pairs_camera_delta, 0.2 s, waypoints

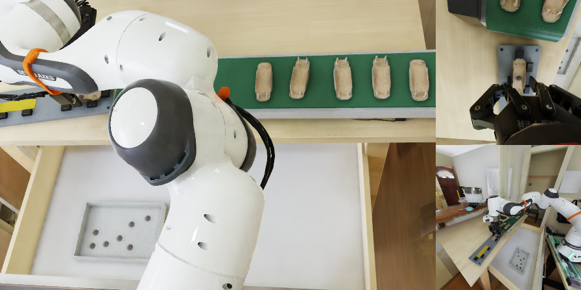R -315 -115 1093, 17 51 85, 3 86 -52, 48. Camera 848, -17 -49 -85

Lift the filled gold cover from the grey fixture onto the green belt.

position x=+1 y=-1 z=+1 rotation rx=+0.7 ry=+0.3 rz=+0.3 grip=-34
